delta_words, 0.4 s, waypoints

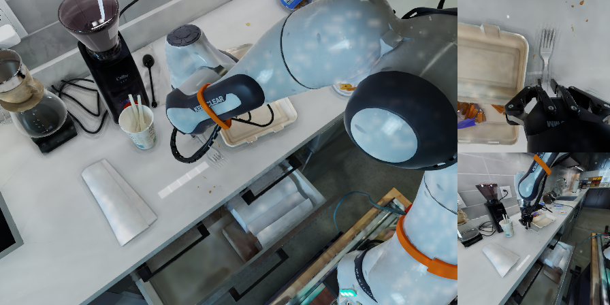R -86 812 479, 0 100 -3, -83 -2 -56, 28. Camera 836, 0 89 45, 100 0 0

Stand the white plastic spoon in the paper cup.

R left 3 down 10 away 4 tipaway 2 close 1
